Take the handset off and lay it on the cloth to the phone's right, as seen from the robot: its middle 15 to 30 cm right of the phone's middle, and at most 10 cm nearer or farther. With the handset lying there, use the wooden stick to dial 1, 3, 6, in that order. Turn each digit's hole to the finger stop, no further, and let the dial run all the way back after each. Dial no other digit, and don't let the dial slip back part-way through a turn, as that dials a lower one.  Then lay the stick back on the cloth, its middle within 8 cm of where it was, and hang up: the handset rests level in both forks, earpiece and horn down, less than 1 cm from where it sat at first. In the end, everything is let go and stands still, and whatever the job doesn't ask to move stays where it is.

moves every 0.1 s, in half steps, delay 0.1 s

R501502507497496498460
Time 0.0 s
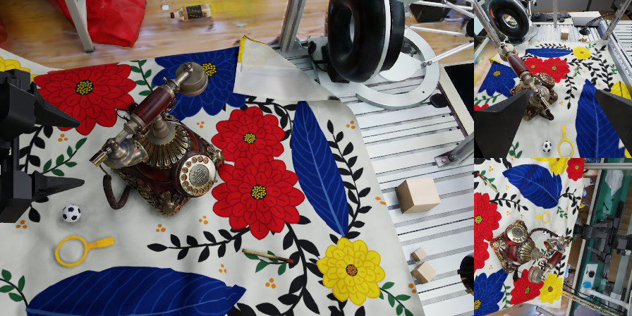C564 R454623313576563516523498403087

R503506515491492495460
R506514533481482489475
R508518546472474484500
R514526565460464477509
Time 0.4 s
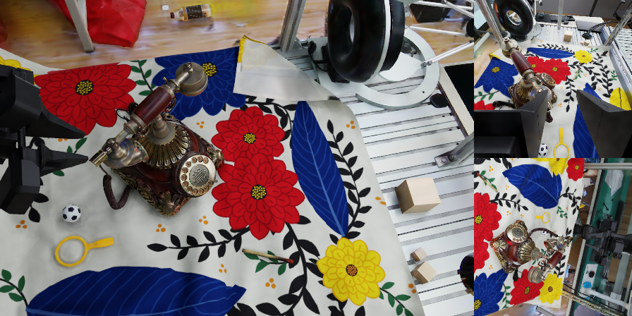C564 R455626317577561517531488406043

R517528576450458470500
R520534582443460466500
R524532580443464463500
R523528566450474467500
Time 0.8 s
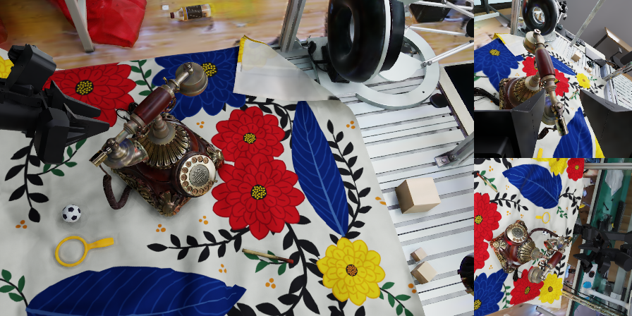C564 R458632333584551520548450428045

R523522552455480470500
R521516537463488477500
R519514527470492483500
R514508515479496488500
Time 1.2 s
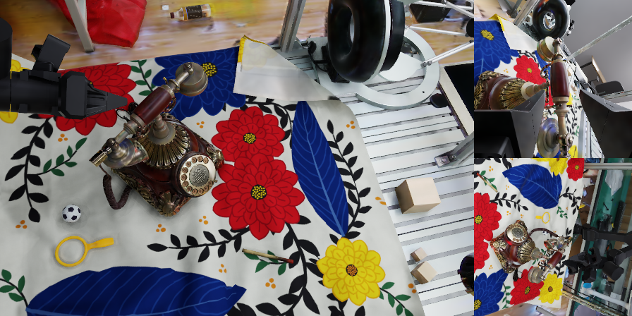C564 R463636343590540518544423454045

R508504509488498493500
R503500504495498497500
R501500503
hold
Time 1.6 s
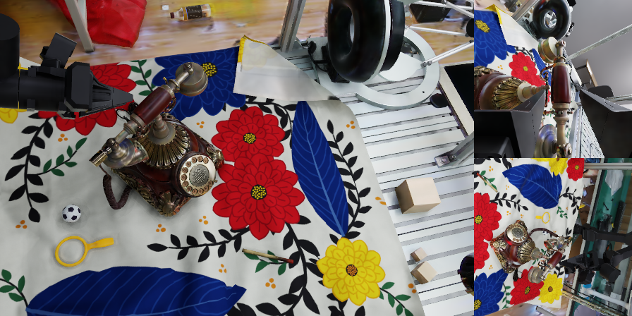C564 R464637344591538517541418461045

hold
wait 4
R508502502
R516506504499502502500
R533510507498504503500
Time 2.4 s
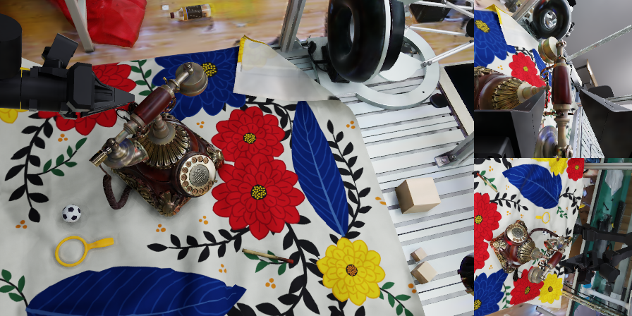C564 R465638344591538517542418461045

R542512507498506503500
R542514507
R538512505500504500500
R528508504
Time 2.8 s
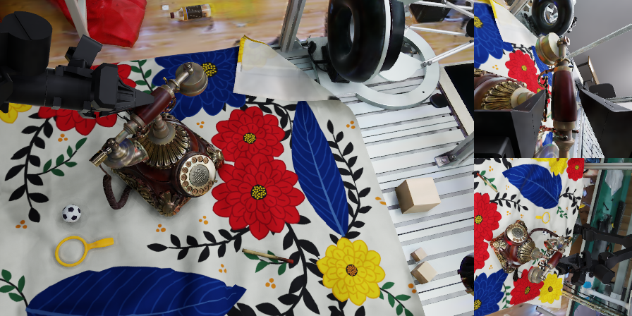C564 R473641346591540513542418461045

R520504502
R511502501
hold
hold
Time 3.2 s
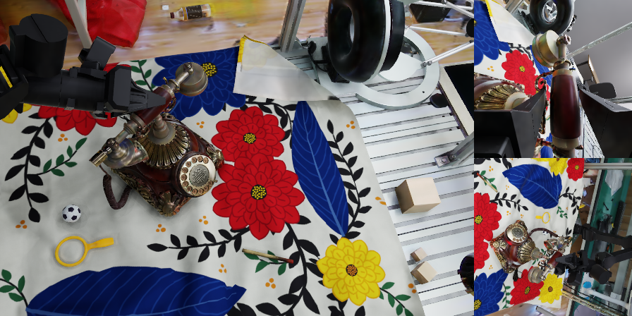C564 R476642346591540513542418460045

hold
R500500500500502500460
R500500500500502500460
R500498500500500500469
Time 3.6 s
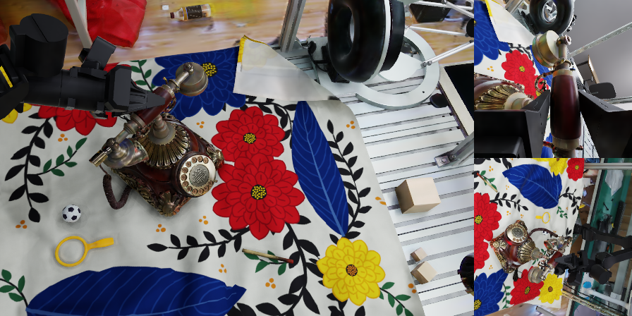C564 R476642346591540513542418460031

R500496500500500500471
R500500500500500500471
R499498502501500498471
hold
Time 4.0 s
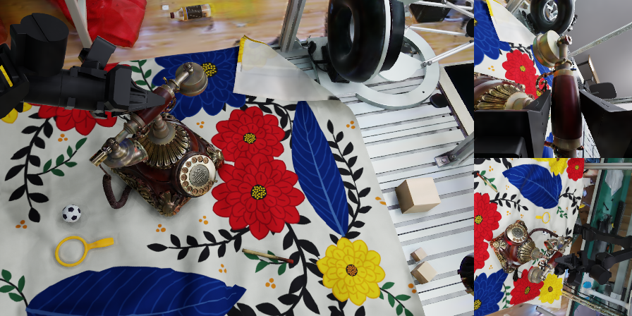C564 R476643346590541513542419460030

hold
R499488497
R497474496
R496452495
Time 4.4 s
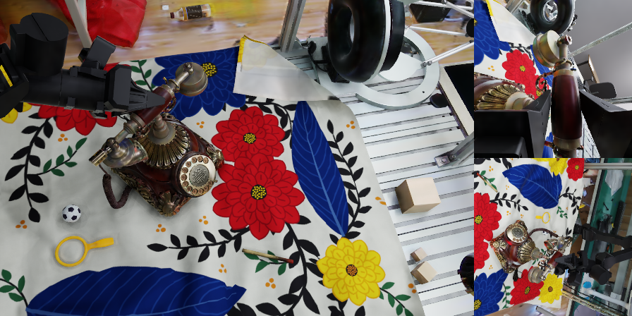C564 R476642346590541512542419460030

R493438492503502499490
R495446476516508495490
R500464463530512492490
R503476442547518485490
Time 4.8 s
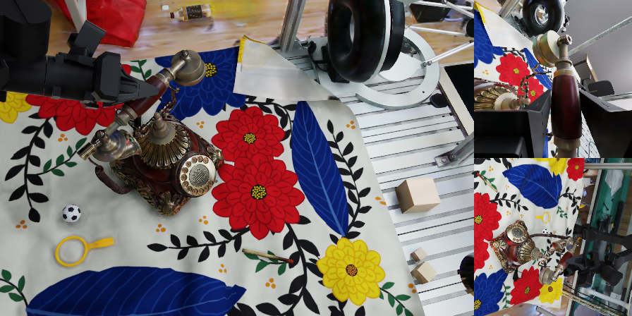C564 R475632343592538512539421454030

R502480428558520482490
R503502412556522490490
R504524403546522500490
R507570405532520520490
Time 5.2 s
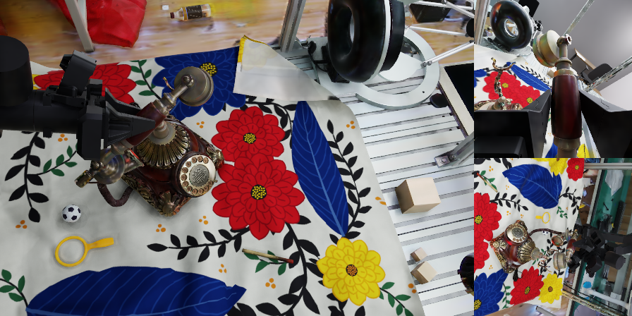C564 R476630327596527509524441423030

R509602406523520536490
R520616408533522539490
R527618407547528535490
R537610406559534529490
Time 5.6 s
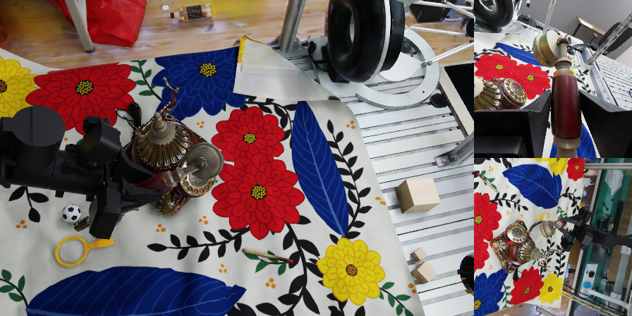C564 R478647310589545502522460411030

R541608403566538526490
R545602408570540523490
R544598410571540521490
R540586421564536517490
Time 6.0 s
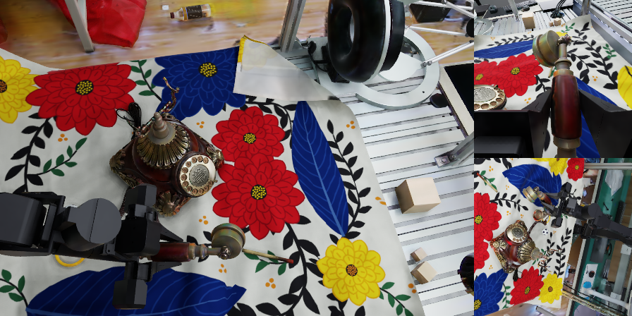C564 R487672288579562503495511401030

R535576430556534515490
R527562451540524511490
R520554465530516508490
R511548481519510504490
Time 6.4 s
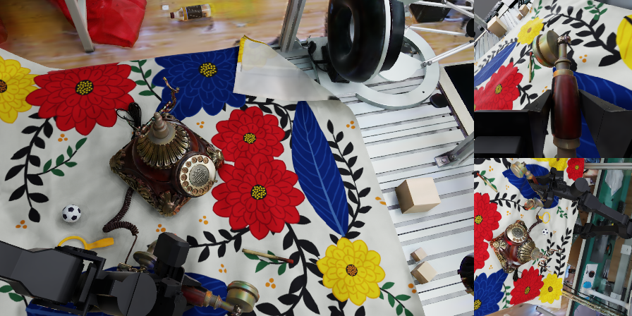C564 R493687275573568508471542414030

R509542489511506501490
R504534497
R503524499
R502510501
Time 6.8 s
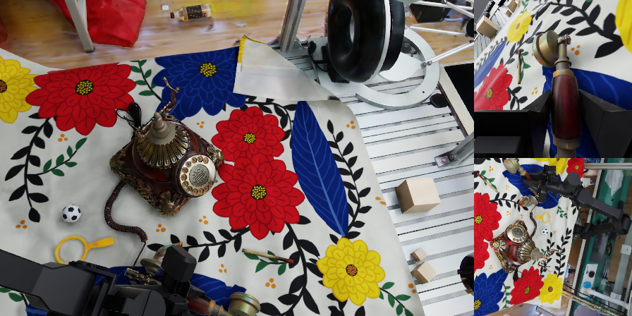C564 R494694273572568510467547418030

R500504500
R497506501
R498504499
R498504499
R497504501
R497504501
R499504502
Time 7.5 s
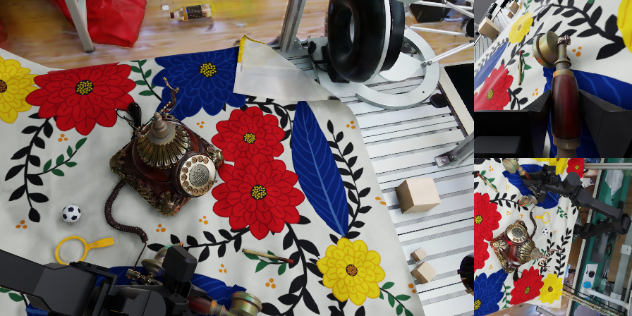C564 R495694273573567511468548418030

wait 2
R498502499500500500527
R500502500500500500527
R499502502500500500526
R502496501500500500505
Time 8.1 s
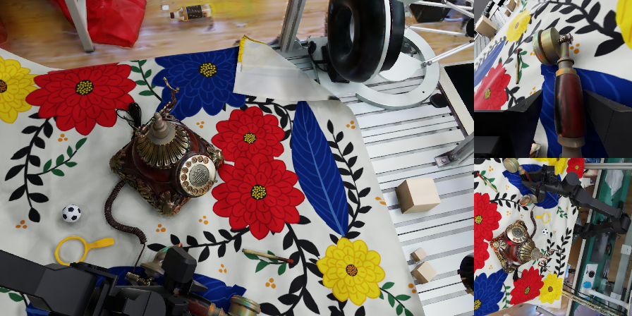C564 R494696273573568510467547418055

R501496498
R503494499
hold
hold
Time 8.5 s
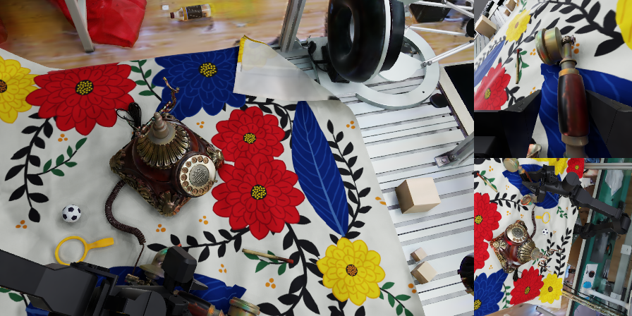C564 R494696273572568510467547418055

R496488500
R492478498
R485462498497500501500
R480450498
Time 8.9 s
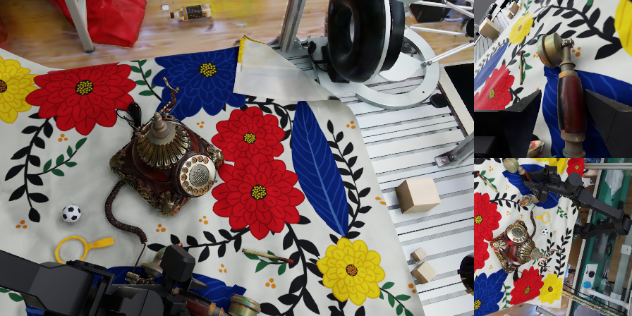C564 R494692273573568510468547418055

R485458498487492502500
R492472502478484502500
R500490504464470503500
R508496509454460504500
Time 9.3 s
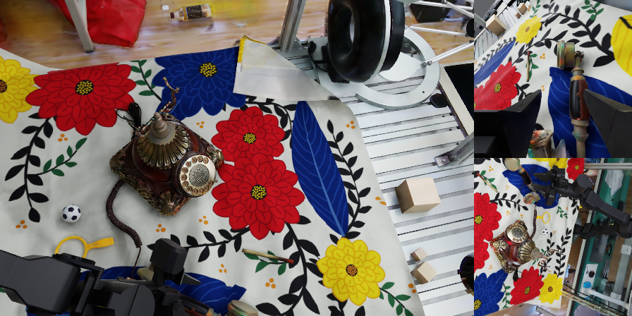C564 R492684273572569509474538411055

R511500509441448506500
R513502510436442508500
R513504510435438509500
R514500512436436508500
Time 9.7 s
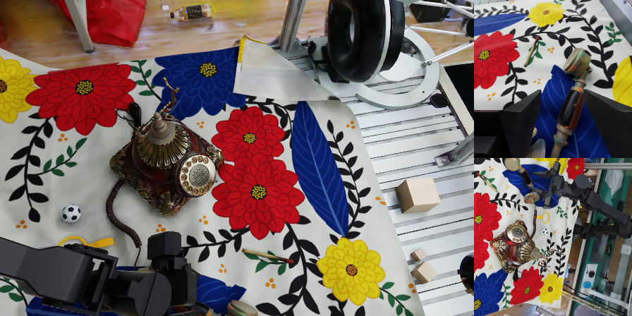C564 R494684276566575506511499401055

R513498510438436509500
R513502510440434510500
R513502510441432511500
R512502511441432511500
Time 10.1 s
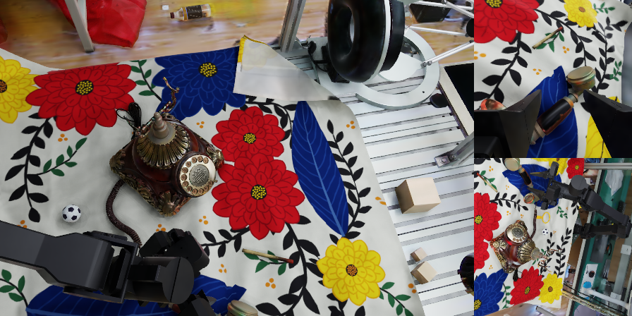C564 R497684278559580503554463425055

R514502512443432512500
R515502513446430511500
R518504517446428511500
R518506521448426510500
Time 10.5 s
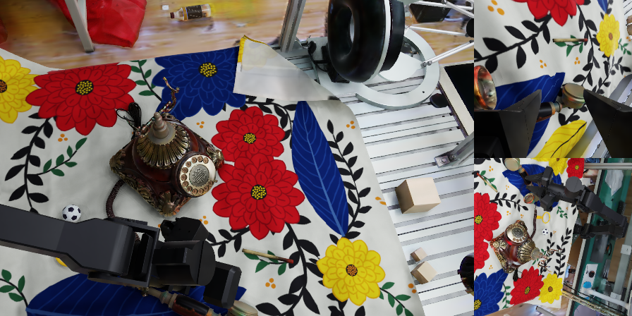C564 R500684281553585500583448477055

R521508528448426510500
R522508531448426510500
R524512534451424509500
R526510535451424509500
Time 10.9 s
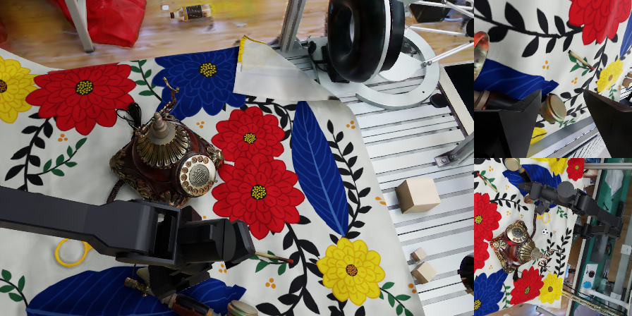C564 R504685286549587497583455532055

R525512537454426508500
R525514537454428508500
R523512533461436508500
R520512530466444508500
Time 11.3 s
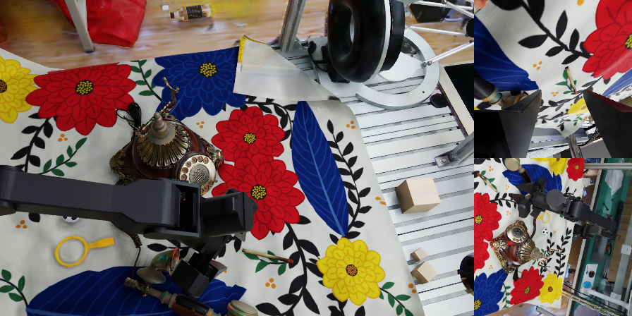C564 R509688294546589494549480585055

R515508522474456506500
R511506518478464506500
R508506511486478504500
R504504505490486501500
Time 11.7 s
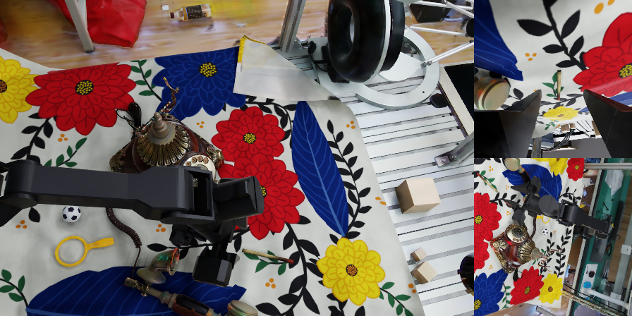C564 R512689298544589493522497598055

R502502501495494502500
hold
hold
R498504499
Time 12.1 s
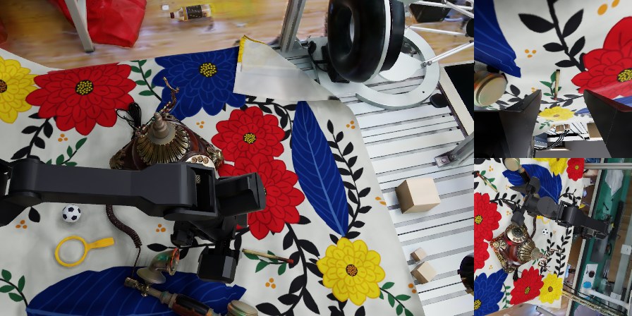C564 R513689299544589492517500598055

R498504499
R504514497500502500465
R509526496500502500465
R519542495500504500479
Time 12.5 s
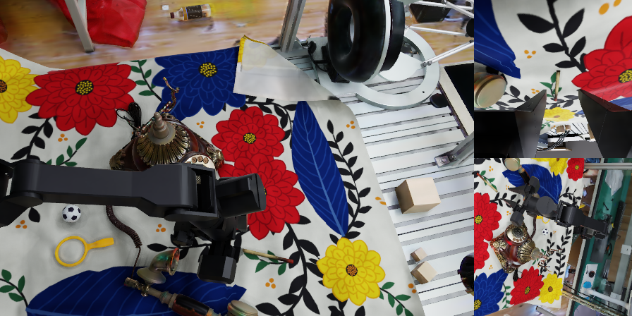C564 R513691299544589492518500598031

R524550490500506500500
R520542493500504500505
R514534496
R511526497
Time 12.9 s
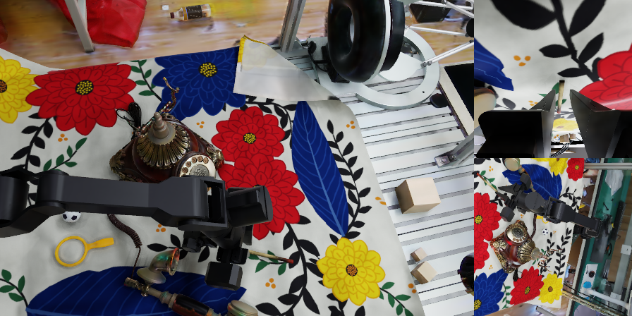C564 R517700297543590490521500598019

R508522498
R504512500
R502506501
R499504502
